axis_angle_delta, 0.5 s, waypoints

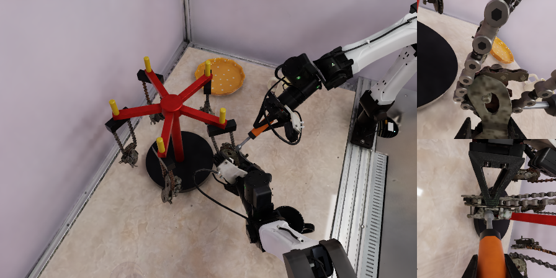R 317 -116 174, 48 63 -61, 56 31 77, 24. L 349 -19 117, 60 -76 -27, -49 -61 62, 35. Camera 242 413 885, 23 -50 -83, -91 -41 0

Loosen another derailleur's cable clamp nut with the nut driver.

right position: -0.6 0.2 -0.1; rotation: -0.21 -0.14 0.97 2.9; gripper: 0.0
left gripper: 0.0
